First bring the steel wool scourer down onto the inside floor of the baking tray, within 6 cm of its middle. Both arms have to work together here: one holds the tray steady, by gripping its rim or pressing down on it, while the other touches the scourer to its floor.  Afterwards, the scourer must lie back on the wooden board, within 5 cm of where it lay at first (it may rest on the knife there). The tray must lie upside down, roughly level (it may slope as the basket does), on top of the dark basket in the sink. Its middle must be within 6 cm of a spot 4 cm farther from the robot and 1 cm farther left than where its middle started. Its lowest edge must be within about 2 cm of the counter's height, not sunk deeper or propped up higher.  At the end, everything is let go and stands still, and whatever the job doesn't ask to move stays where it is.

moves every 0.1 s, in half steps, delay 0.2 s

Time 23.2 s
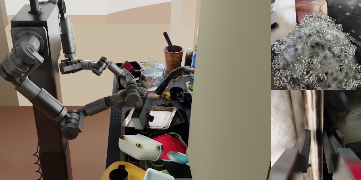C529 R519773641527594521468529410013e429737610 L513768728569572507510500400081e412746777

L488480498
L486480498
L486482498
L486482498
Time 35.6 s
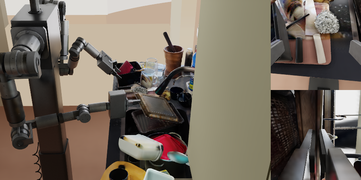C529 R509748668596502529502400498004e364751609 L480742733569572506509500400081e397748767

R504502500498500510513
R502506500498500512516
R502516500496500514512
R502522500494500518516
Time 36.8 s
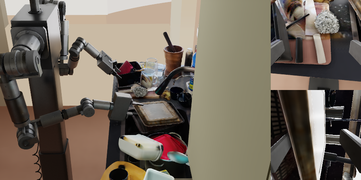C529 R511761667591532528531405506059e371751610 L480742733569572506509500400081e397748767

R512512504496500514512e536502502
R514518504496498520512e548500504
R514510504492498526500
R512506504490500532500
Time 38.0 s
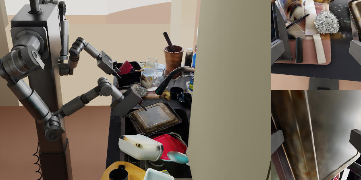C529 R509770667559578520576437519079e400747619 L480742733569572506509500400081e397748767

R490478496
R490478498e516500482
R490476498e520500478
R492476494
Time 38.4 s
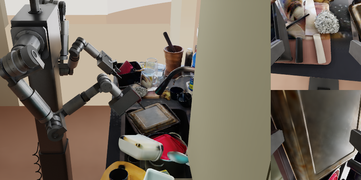C529 R507766666558579519577439520079e403747618 L480742733569572506509500400081e397748767

R490476496
R488478498
R490476498
R490476498e518498486
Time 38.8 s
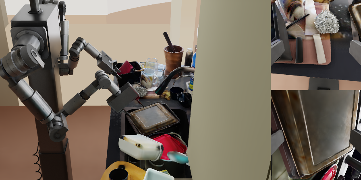C529 R504761665558579519577439520079e406747616 L480742733569572506509500400081e397748767

R494486500e516498484
R502496496
hold
hold
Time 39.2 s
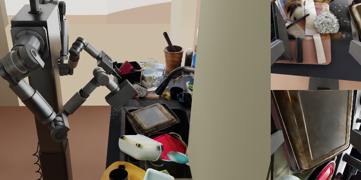C529 R503757665558579519577439520079e408746615 L480742733569572506509500400081e397748767

hold
R494508494496500508460
R490518486494500514460
R492516484494498514460
R490516484494498516460
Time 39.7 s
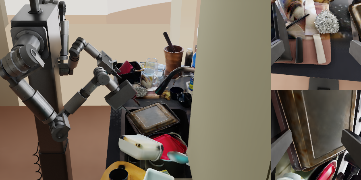C529 R502758663555582518579442521051e409746615 L480742733569572506509500400081e397748767

R492516484494500516473
R494516486496500514494e528492486
R492516486496498514500e528492482
R494518478492498514500
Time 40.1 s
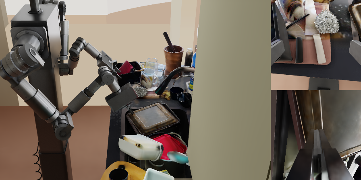C529 R499762660544588515585453524000e414744615 L480742733569572506509500400081e397748767

R492518482494500514500
R492518484494500516500
R490518486494498516500
R492516486494498514500
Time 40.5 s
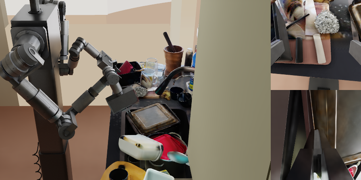C529 R497766657534593511590464527000e418743613 L480742733569572506509500400081e397748767

R494518488496500510500
R496520490498500508500
R498524492e502502484
R500526496e498504484
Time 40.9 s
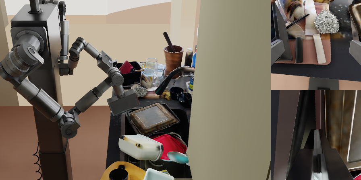C529 R495770654525597507592474529000e421741613 L480742733569572506509500400081e397748767

R500526494
R500522496
R498516498
R498514500
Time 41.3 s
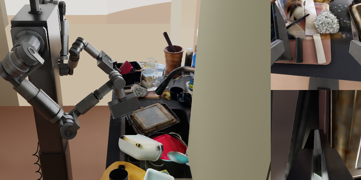C529 R496775653524597507593475528000e421742611 L480742733569572506509500400081e397748767

R498516500
R498518500
R500516500
R500510500
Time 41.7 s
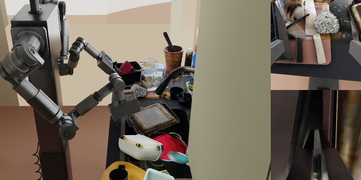C529 R496778653524597507593475528000e419743610 L480742733569572506509500400081e397748767

R504502502
R508500504
R508498504
R508498504
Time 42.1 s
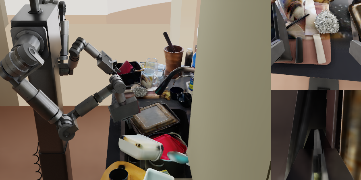C529 R496780653523597507593476528000e419743610 L480742733569572506509500400081e397748767

R508498506
R506498504
R506498504
R506500504
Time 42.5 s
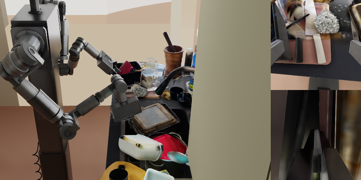C529 R498780653523597507593476528000e420742611 L480742733569572506509500400081e397748767

R506498504
R506498504
R506498504
R506498502
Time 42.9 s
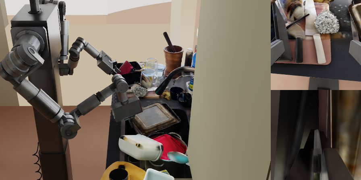C529 R499780654523597507593476528000e421742611 L480742733569572506509500400081e397748767

R506500502
R506500504
R506498504
R506498504
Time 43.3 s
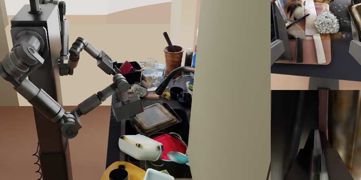C529 R500780655523597507593476528000e422741612 L480742733569572506509500400081e397748767

R506498504e510496492
Re508496492
hold
hold
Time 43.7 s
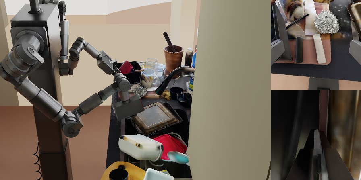C529 R501779656523597508593476529000e423740612 L480742733569572506509500400081e397748767

hold
R492502500
R484502502
R484504508
R486504512
R488504518500502502500
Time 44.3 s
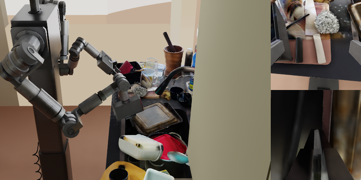C529 R500780656523597507593476529000e423741612 L480742733569572506509500400081e397748767

R490504524
R490502528498500502500
R490502526498502502500
R492502528e508494508
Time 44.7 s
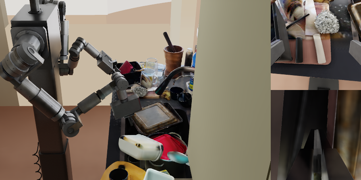C529 R498780660523597506593476527000e422741614 L480742733569572506509500400081e397748767

R492502526500500502500e510494504
R494502522500500502500
R492502524500502502500
R494502516
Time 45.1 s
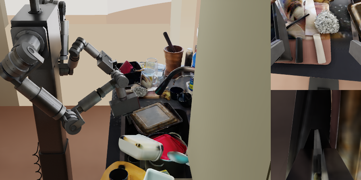C529 R496781665521598506594478527000e423740616 L480742733569572506509500400081e397748767

R500498512
R504498512500502502500e516492498
R510498510e520490494
R516498502500502498500
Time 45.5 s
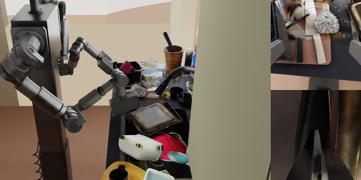C529 R495781668520598505594479525000e423739618 L480742733569572506509500400081e397748767

R514498504500504498500
R512498504
R510498502
R508498502500502500500e518492492
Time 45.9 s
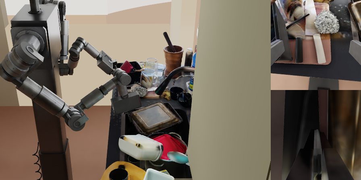C529 R497781669520598505595479524000e426738618 L480742733569572506509500400081e397748767

R508498504e520490492
R512498500
R510498502500502500500
R508498502
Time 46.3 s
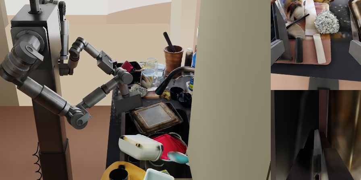C529 R499780671520598505595479523000e429736618 L480742733569572506509500400081e397748767

R508498502
R506498502500502500500
R506498504e514492492
R506500504e516492490
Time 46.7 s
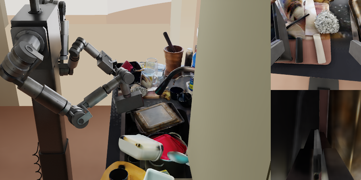C529 R501780671520598504595479522000e430735618 L480742733569572506509500400081e397748767

R510498498
R508498500500502500500
R506498502
R506498504
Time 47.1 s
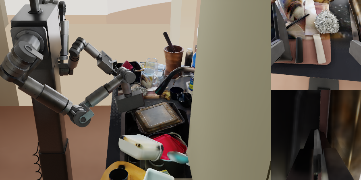C529 R502780672520598505596479521000e432734617 L480742733569572506509500400081e397748767

R506500502
R506498502500502500500
R506498502e514492492
R504500502e514492490
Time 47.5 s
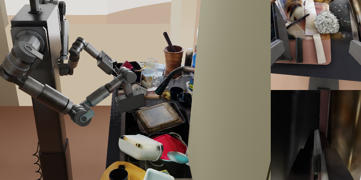C529 R503780671520598504596479520000e433733618 L480742733569572506509500400081e397748767

R506498498
hold
hold
hold
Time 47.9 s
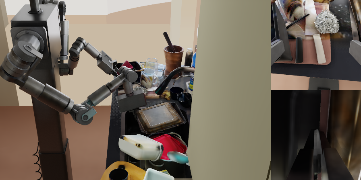C529 R504780672520598504596479520000e435732617 L480742733569572506509500400081e397748767

hold
R494500500
R488502498
R486502496
R486502498
R488500498
R488496496
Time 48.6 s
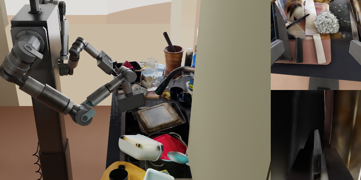C529 R503779672521598504596479519000e434733616 L480742733569572506509500400081e397748767

R492486496500500496500
R494480496e504502482
R494478496502500494500e506500480
R498476492500498494500
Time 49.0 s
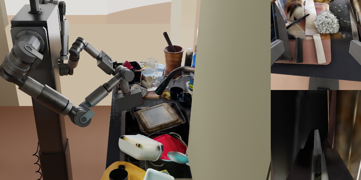C529 R500778671522598504596478519000e433734615 L480742733569572506509500400081e397748767

R496476494500498494500
R498476498502500494500
R496476496502500494514
R494476496500498494505
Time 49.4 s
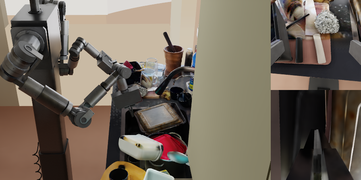C529 R499772670526596505594473520000e434734612 L480742733569572506509500400081e397748767

R494478494500498494500
R494478494502500494500
R490480492502500494513
R490480490502498492513
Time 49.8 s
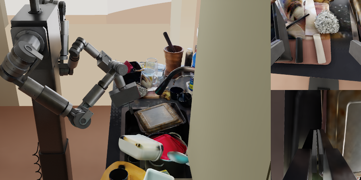C529 R498767670531595506593469520001e433735611 L480742733569572506509500400081e397748767

R488482490502498492514
R488484488502500492511
R488482488502500492514
R488482488502498492511
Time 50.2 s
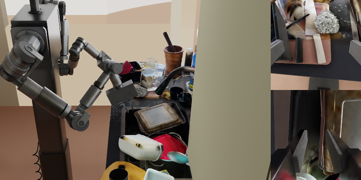C529 R496763668536593508591463521023e432736608 L480742733569572506509500400081e397748767

R488482488502498492513
R488482486502500492511
R488482488502500490514
R488482488502498492511
